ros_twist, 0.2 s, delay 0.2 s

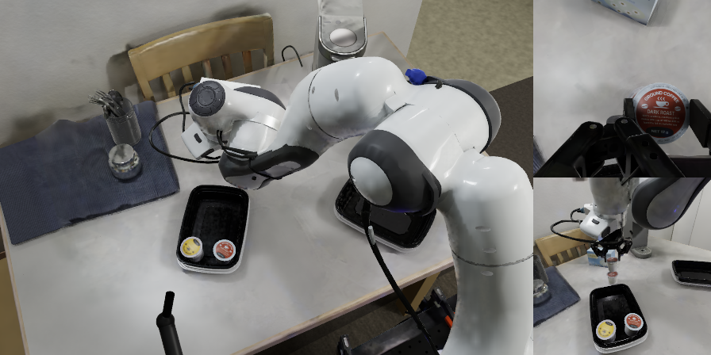R 685 126 121, 30 -25 -92, -64 -77 0, 49. Camera -49 413 1159, 50 -25 -83, -45 -89 0

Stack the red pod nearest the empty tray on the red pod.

twist: {linear: {x: 0.000, y: -0.001, z: -0.005}, angular: {x: 0.00, y: 0.00, z: 0.00}}
gripper: {position: 0.009}
